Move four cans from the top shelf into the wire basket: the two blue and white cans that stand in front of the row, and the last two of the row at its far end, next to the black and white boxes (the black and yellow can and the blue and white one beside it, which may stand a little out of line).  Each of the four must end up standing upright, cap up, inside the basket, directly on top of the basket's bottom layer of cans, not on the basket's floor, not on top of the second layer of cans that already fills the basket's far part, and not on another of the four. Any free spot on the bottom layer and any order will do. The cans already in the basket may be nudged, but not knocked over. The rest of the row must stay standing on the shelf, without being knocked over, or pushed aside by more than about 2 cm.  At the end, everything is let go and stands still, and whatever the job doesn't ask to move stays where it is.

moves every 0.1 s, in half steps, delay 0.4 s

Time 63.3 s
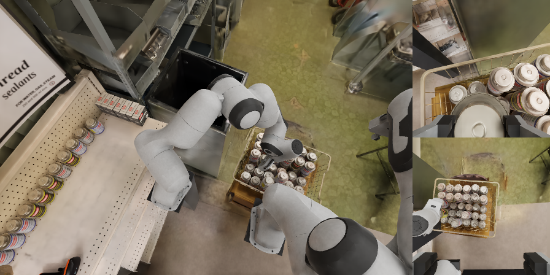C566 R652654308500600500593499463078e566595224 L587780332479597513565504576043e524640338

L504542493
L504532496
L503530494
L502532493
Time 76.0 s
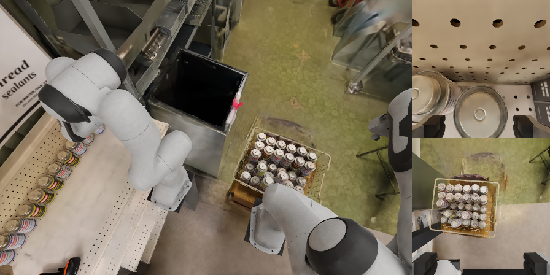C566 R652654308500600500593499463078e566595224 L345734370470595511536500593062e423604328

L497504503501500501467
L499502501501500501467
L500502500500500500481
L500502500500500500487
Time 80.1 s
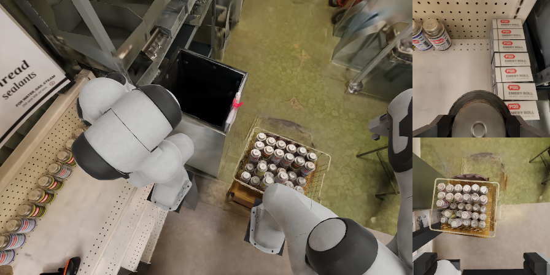C566 R652654308500600500593499463078e566595224 L403708370470595512537500593043e464590287

L565500529
L565500529
L565500529497498500490
L565500529
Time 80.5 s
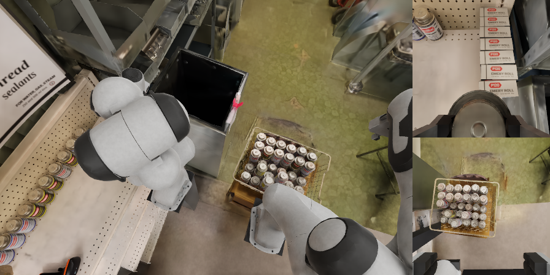C566 R652654308500600500593499463078e566595224 L417708376470595511537501593043e466590285

L565502529
L566504526
L567504522
L570504519
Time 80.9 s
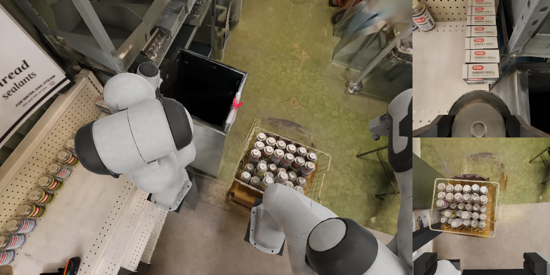C566 R652654308500600500593499463078e566595224 L431708381470595510536502593043e467590286

L570502517497500497490
L570504511
L570504511
L572504507
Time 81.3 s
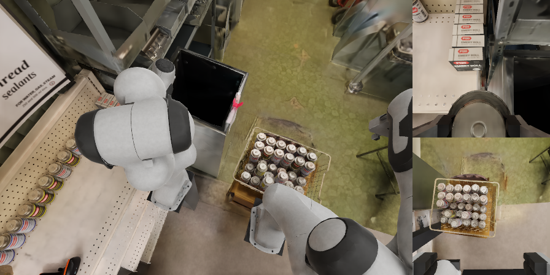C566 R652654308500600500593499463078e566595224 L445708386470595510536501593043e467590288

L572504504
L571504500
L572504495497498500490
L572506493
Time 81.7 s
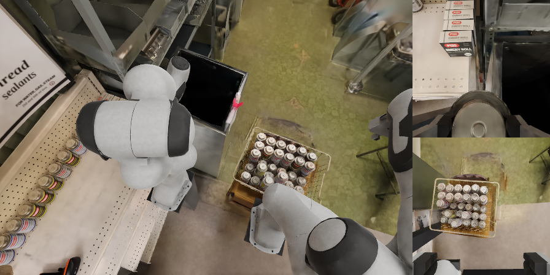C566 R652654308500600500593499463078e566595224 L459709388471595510536502593043e467590289

L572504493
L570504490
L570506487
L571506485
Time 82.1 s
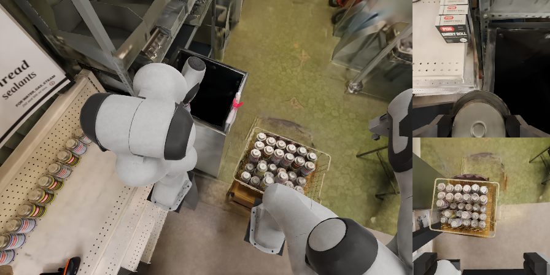C566 R652654308500600500593499463078e566595224 L474710387471595509536502593043e468590291

L571506483496500498490
L569506480
L569506477
L567506475
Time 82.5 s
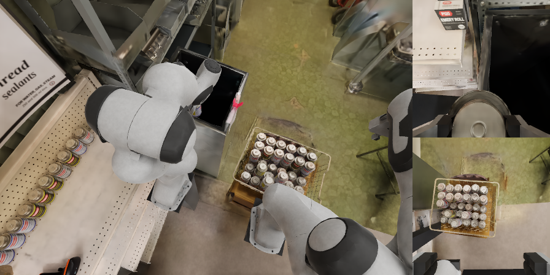C566 R652654308500600500593499463078e566595224 L489710384471595509536502593043e469590292

L569506474
L567506473
L567506473
L566506471
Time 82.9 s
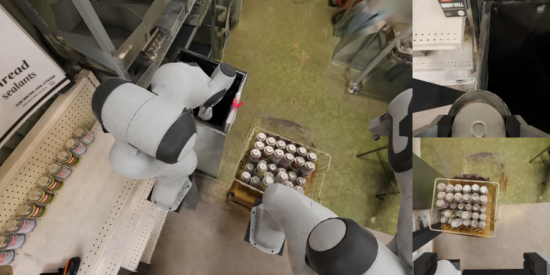C566 R652654308500600500593499463078e566595224 L503711379471595508536503593043e470590294

L566504471496498498490
L566508471
L566508471
L566510471
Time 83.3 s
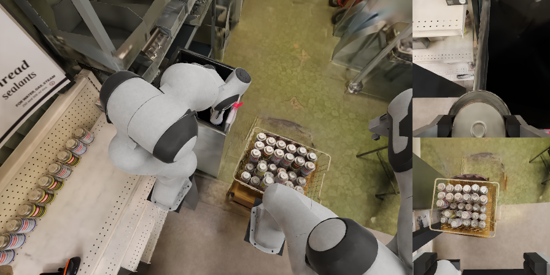C566 R652654308500600500593499463078e566595224 L516712373471595508536503593043e472590297

L565514470
L563518468
L562522467
L559526467
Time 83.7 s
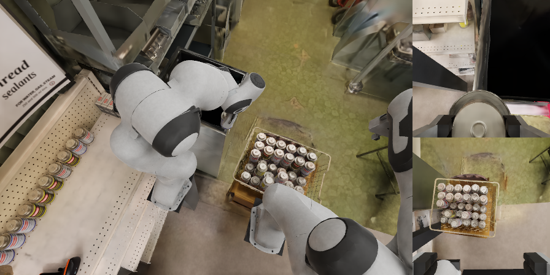C566 R652654308500600500593499463078e566595224 L530714367472596506536504593043e474590302

L556530467497500500490
L555534465
L549540465
L545544463
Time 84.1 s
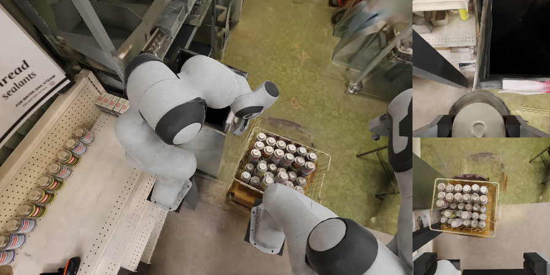C566 R652654308500600500593499463078e566595224 L542718360472596506536504593043e478592311

L542548463
L539552466
L534556466499500499490e532536558
L528558466e535538552
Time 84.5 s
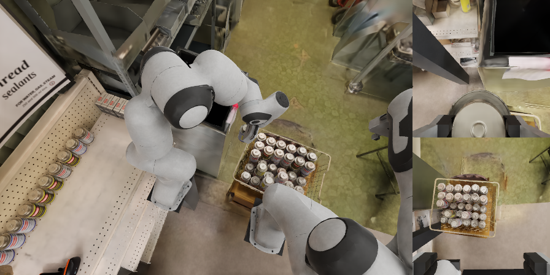C566 R652654308500600500593499463078e566595224 L552725352472596505536505593043e483596322

L524560467
L521560467
L518564464499500499490
L515566469
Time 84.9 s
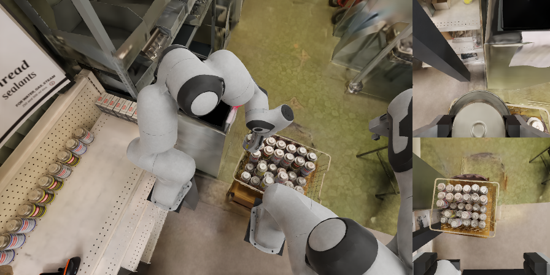C566 R652654308500600500593499463078e566595224 L558737345472596505536506593043e490603331

L514566471
L512564469497500500490
L514564468
L514566471e548546504
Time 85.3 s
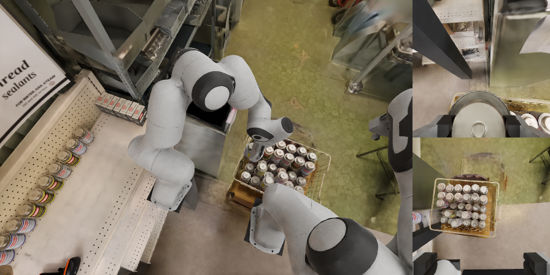C566 R652654308500600500593499463078e566595224 L561749338472596504536506593043e498611338

L512568472e550548500
L511570471
L512570475
L511570479
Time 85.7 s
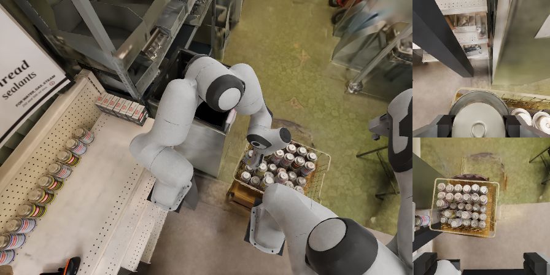C566 R652654308500600500593499463078e566595224 L563763332472596503536507593043e507620342

L511570479
L509570478
L509572481
L508574485
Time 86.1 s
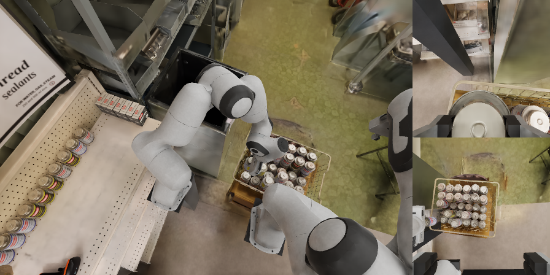C566 R652654308500600500593499463078e566595224 L565777327472596504536507593043e516631342

L506566489e532554487
L505556490e527544485
L505540490
L503532492
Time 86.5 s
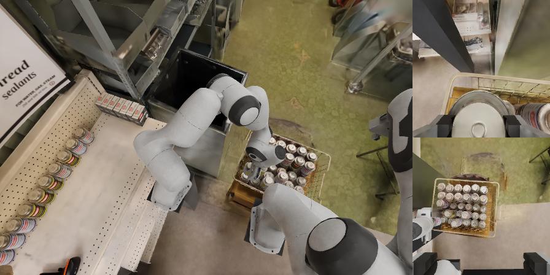C566 R652654308500600500593499463078e566595224 L566791324472596504536507593043e523642341

L502528496
L500526494
L502522490
L502518493
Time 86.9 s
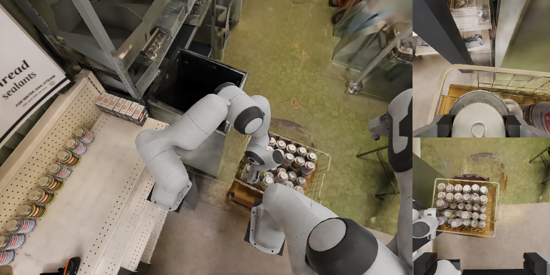C566 R652654308500600500593499463078e566595224 L567800323472596504536507593043e528650339

L500518494
L500514494
L500514492
L502514493
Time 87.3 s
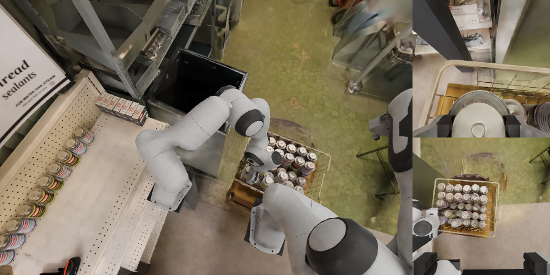C566 R652654308500600500593499463078e566595224 L567804323472596504536507593043e529654339

L500512494
L499508496
L500502494
L499502493
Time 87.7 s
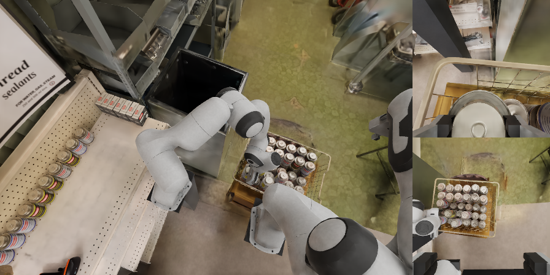C566 R652654308500600500593499463078e566595224 L567807323472596504536507593043e529656339

L497502494
L497502497
hold
hold
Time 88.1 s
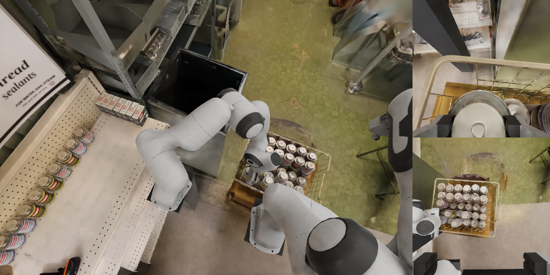C566 R652654308500600500593499463078e566595224 L567808322472596504536507593043e530657339

hold
L501500499499500499516
L501500499499500499516
L500500500499500499514
hold
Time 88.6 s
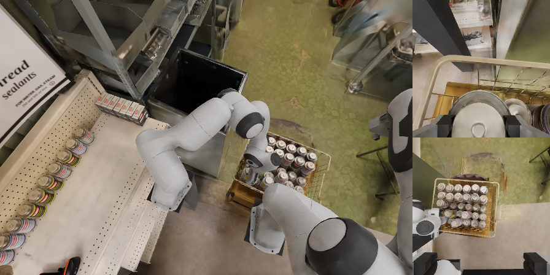C566 R652654308500600500593499463078e566595224 L567808322472596503536507593043e530657339

hold
hold
hold
hold
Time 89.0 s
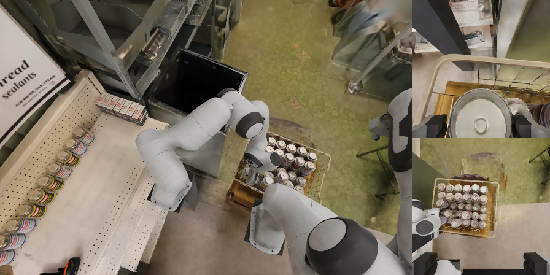C566 R652654308500600500593499463078e566595224 L567808322473596503536507593055e529657339

L497472503
L497444506
L495402510
L493384510
L491382508
L493390507e457404486
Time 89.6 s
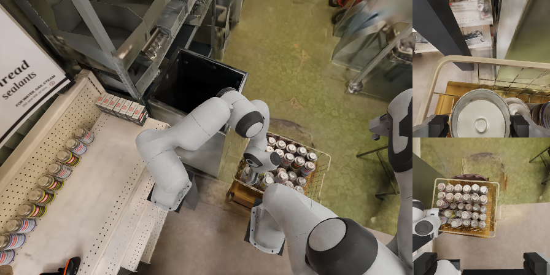C566 R652654308500600500593499463078e566595224 L567803322474596503536507593055e527652340

L494422505e468432483
L494448500
L496482498
L497496500
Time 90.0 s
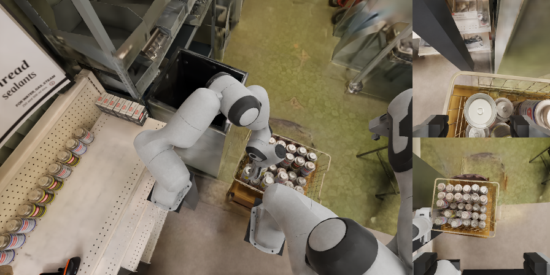C566 R652654308500600500593499463078e566595224 L566780325474596503536507593055e520634340

hold
hold
hold
hold
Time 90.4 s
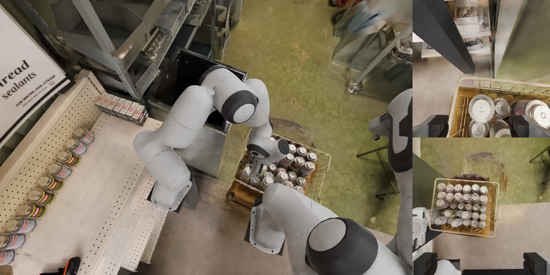C566 R652654308500600500593499463078e566595224 L566773325473596503536507593055e516627338

hold
hold
hold
hold
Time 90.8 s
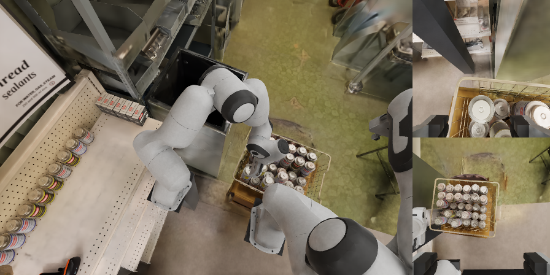C566 R652654308500600500593499463078e566595224 L565773325473596503536507593055e516627338

hold
hold
hold
hold
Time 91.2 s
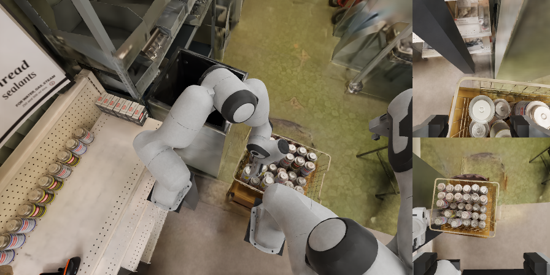C566 R652654308500600500593499463078e566595224 L565773325473596503536507593055e516627338

hold
hold
hold
hold
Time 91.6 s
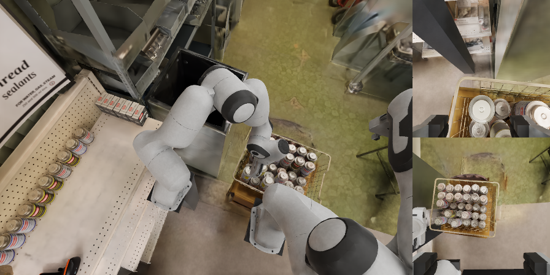C566 R652654308500600500593499463078e566595224 L566773325473596503536507593055e516627338

done
